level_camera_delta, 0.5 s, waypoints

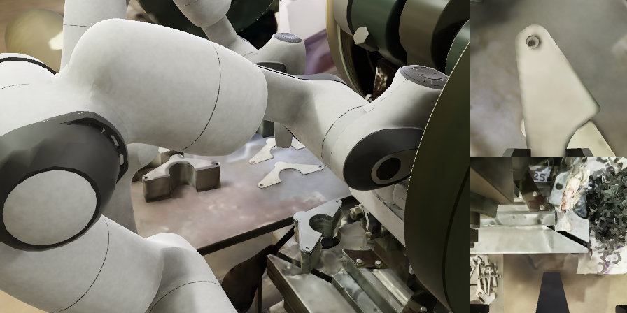R 233 596 614, 1 100 1, 43 1 -90, 78. L 125 808 1221, 2 100 -1, -13 -1 -99, 21. Camera 906, 0 58 82, 100 1 0

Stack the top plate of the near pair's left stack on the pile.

L526552512501504503495
